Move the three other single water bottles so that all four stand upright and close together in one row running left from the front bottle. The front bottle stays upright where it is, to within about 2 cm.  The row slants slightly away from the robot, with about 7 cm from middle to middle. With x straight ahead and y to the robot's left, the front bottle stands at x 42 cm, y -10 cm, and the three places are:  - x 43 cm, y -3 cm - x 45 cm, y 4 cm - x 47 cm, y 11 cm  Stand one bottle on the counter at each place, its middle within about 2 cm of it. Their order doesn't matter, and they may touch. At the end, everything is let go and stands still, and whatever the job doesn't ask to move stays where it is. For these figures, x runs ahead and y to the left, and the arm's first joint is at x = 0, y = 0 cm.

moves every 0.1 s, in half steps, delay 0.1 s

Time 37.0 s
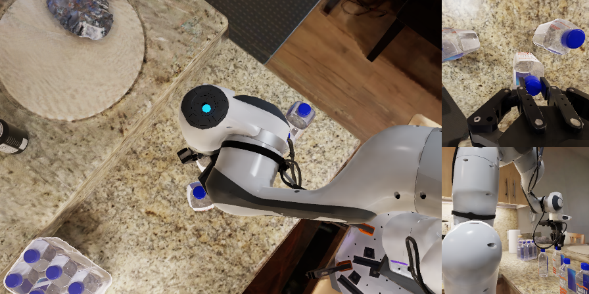C580 R490740294500600501414501448029e598635254

R500506498
R500508500
R498508500
R498506502
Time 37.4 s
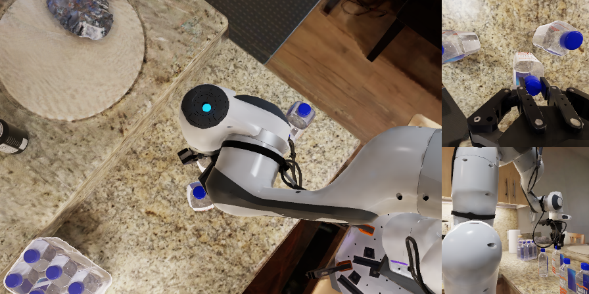C580 R491740294500600501414501449029e598635254

R498506502
R498506502
R498506502
R498502502
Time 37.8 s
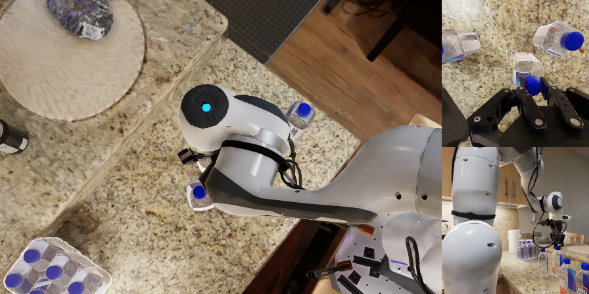C580 R491740294501600500415501448029e598635254

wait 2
R498498502
R498498502
R498498502
R498498502
R498498502
R498498502
R518498501500492502490
R540498501500486502490
